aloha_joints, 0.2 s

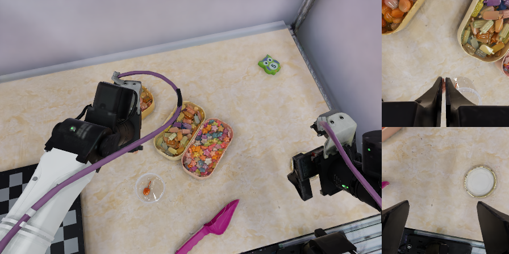R joints 0 47 57 -61 -6 -8, 203 -292 199, 62 11 -78, 18 -98 0, 86. L joints -31 108 98 -51 -4 -12, 383 86 144, 42 -19 -89, -32 -95 4, 3. Camera 152 0 740, 36 -10 -93, -24 -97 1
[-0.533, 1.893, 1.705, -0.893, -0.064, -0.204, 0.03, 0.003, 0.824, 0.997, -1.060, -0.100, -0.138, 1.00]

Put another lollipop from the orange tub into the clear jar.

[-0.671, 1.787, 1.560, -0.996, -0.021, -0.030, 0.00, 0.003, 0.824, 0.997, -1.060, -0.100, -0.138, 1.00]
